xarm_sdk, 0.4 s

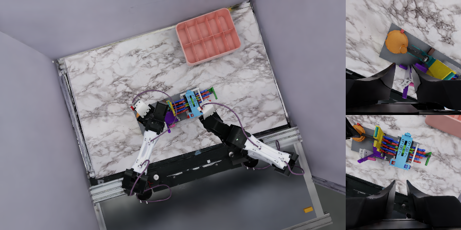R 231 -116 217, 59 24 -77, 38 -93 0, 30. L 312 138 108, 38 25 -89, 56 -83 0, 43. Camera 228 49 1462, 5 -1 -100, -29 -96 0
right.set_servo_cartesian([230.8, -115.9, 217.1, -179.8, -39.9, 22.0])
right.set_gripper_position(284)
left.set_servo_cartesian([312.5, 137.6, 108.3, 179.7, -27.4, 34.0])
left.set_gripper_position(411)

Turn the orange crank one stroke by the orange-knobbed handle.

right.set_servo_cartesian([231.0, -115.7, 217.2, -179.8, -39.9, 22.0])
right.set_gripper_position(286)
left.set_servo_cartesian([320.9, 141.9, 120.3, 179.8, -29.8, 34.7])
left.set_gripper_position(420)
